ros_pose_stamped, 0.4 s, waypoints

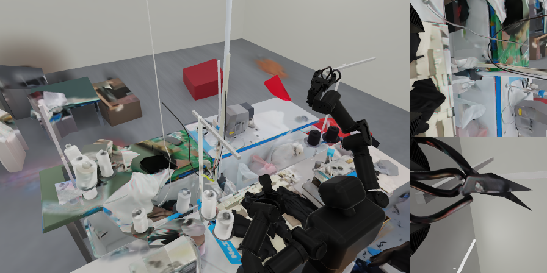R 562 -412 763, 38 -90 22, 92 39 0, 68. L 368 226 291, 80 -13 -59, -15 -99 2, 94. Camera -289 914 1371, 69 -40 -61, -51 -86 0
right_pose: {position: {x: 0.5624, y: -0.4116, z: 0.7635}, orientation: {x: 0.344, y: 0.519, z: -0.432, w: 0.652}}
right_gripper: {position: 0.0678}
left_pose: {position: {x: 0.3677, y: 0.2258, z: 0.2913}, orientation: {x: 0.888, y: -0.062, z: 0.454, w: 0.041}}
left_gripper: {position: 0.0944}

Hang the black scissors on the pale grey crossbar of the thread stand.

right_pose: {position: {x: 0.5625, y: -0.4423, z: 0.7601}, orientation: {x: 0.358, y: 0.521, z: -0.439, w: 0.638}}
right_gripper: {position: 0.0269}
